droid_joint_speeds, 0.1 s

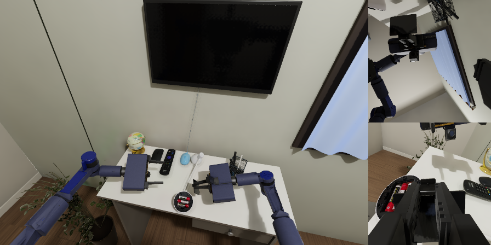R joints -78 94 98 -73 67 90 -111, 484 -72 118, 7 95 -29, 97 0 24, 11. L joints 47 93 -75 -45 -93 75 -66, 526 84 154, 3 -99 -10, 93 -1 38, 80. Base. Camera 40 -3 783, 80 -2 -59, -2 -100 1

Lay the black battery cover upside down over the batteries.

[0.40, 0.29, 0.13, 0.95, 0.35, 0.03, -0.87, 1.00, 0.00, 0.00, 0.00, 0.00, 0.00, 0.00, 0.00, 0.02, 0.000, 0.000, 0.00]
